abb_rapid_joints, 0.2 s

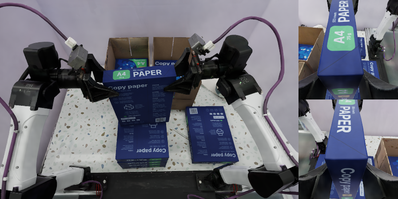R joints 18 79 90 -13 -77 -1, 243 -45 449, -10 99 -1, 99 10 -1, 48. L joints -6 74 97 -47 77 21, 228 112 447, 9 -99 -9, -100 -9 4, 48. Camera -80 -1 851, 54 1 -84, 0 -100 -2
T_ROB_R: MoveAbsJ [17.9,79.1,90.5,-12.5,-77.4,-1.0], vmax, fine, tool0;
T_ROB_R: g_MoveTo 48.4;
T_ROB_L: MoveAbsJ [-6.4,73.7,97.3,-47.0,77.4,21.1], vmax, fine, tool0;
T_ROB_L: g_MoveTo 48.4;

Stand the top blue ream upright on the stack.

T_ROB_R: MoveAbsJ [17.7,80.0,85.7,-13.1,-77.7,-0.4], vmax, fine, tool0;
T_ROB_R: g_MoveTo 6.2;
T_ROB_L: MoveAbsJ [-6.6,73.5,92.9,-48.7,75.4,22.0], vmax, fine, tool0;
T_ROB_L: g_MoveTo 6.8;
